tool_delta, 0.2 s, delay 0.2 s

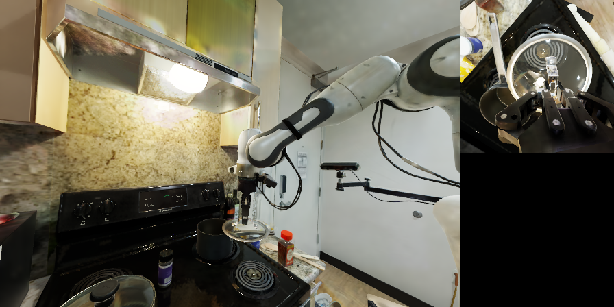R 68 247 599, -1 100 4, -11 4 -99, 18. Camera 520, 0 -1 100, 100 -5 0

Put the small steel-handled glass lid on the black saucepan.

R435426511498501502482
